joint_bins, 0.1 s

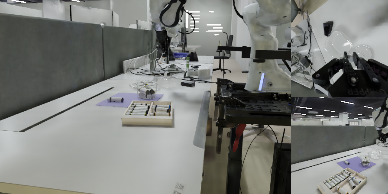R joints 31 23 -58 -129 -16 148 9, 480 -319 216, -9 -48 -87, 33 81 -48, 21. Camera 228 1377 306, 21 -96 -20, -98 -21 0

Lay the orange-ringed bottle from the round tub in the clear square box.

124 133 128 127 132 137 137 0
